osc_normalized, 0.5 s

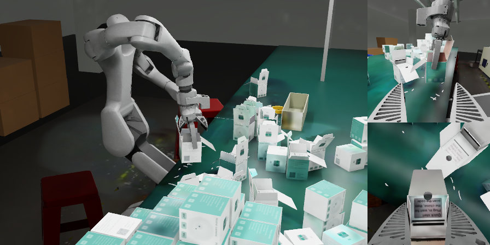R 369 -45 145, 12 6 -99, 47 -88 0, 96. L 313 127 139, 36 -91 -19, -93 -38 3, 118. Camera 909 -1670 861, -32 88 -34, 94 34 0

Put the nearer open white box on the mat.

[-0.068, -0.330, -0.071, -0.007, -0.004, -0.348, -0.53, 0.026, -0.294, -0.119, -0.059, -0.027, -0.135, -0.97]
